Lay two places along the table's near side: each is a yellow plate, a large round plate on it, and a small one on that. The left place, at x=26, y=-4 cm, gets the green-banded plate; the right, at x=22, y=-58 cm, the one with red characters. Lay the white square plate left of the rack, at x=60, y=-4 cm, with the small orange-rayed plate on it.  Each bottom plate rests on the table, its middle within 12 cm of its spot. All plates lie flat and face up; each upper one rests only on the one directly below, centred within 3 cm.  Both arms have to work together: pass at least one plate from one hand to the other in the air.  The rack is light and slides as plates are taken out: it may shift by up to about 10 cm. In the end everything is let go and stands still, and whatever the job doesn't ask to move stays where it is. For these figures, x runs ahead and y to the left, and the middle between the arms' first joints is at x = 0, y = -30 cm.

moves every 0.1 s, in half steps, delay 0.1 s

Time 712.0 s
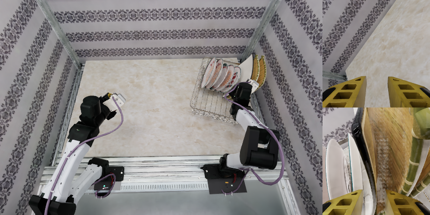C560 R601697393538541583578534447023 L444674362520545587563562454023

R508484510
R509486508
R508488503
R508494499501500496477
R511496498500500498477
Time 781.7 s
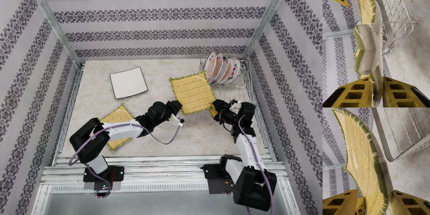C560 R560690363441529575510595472037 L523695363573527563475596488008

R523472459515492484486 L508420514495490461493
R515474460516492480486 L506424513495490461493
R504474462515492474492 L506426515493490460493
R502474462514494468500 L506428513492490462493
R498466465513496460500 L506430513492490462493
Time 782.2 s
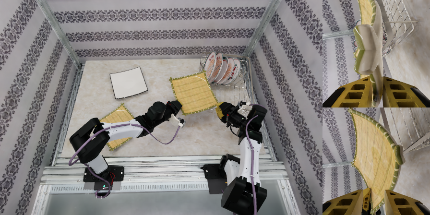C560 R565682357442527577515596477023 L523695363573527563474596488008

R499464469514500452500 L508432512490490462493
R498462473513504445500 L506434511490490464493
R500464478512506439500 L506436511490490464493
R501460482513508437500 L505430507490492464493
R507458485513512435500 L502422502490492464493
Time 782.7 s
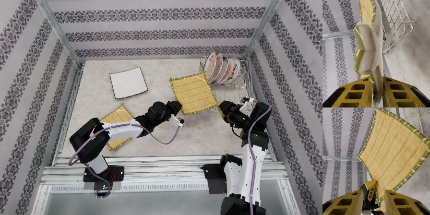C560 R560669351448532579537592487023 L523696363573528563474596488008

R512458490515516434500 L500406490490498464493
R517456493515518434500 L498388477488502461493
R523460498515520436500 L503366458486510461493
R530464503514522440500 L509350447487514459493
R535478510513522447500 L522360431484520461493
